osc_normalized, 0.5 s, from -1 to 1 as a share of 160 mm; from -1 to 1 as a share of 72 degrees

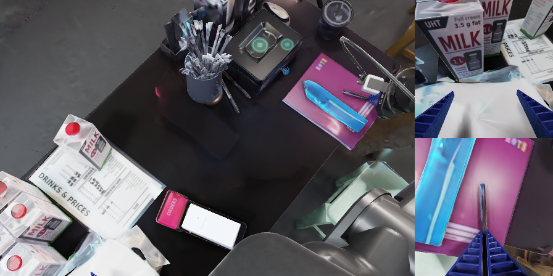R 133 -695 24, 43 -6 -90, 38 -89 24, 9. L 343 214 112, 79 -14 -59, -15 -99 3, 103. Camera 156 -31 1038, 22 -23 -95, -73 -69 0

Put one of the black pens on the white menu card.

[-0.002, 0.000, 0.181, 0.000, -0.001, 0.001, 1.00, 0.000, 0.000, 0.000, 0.000, 0.000, 0.000, -1.00]
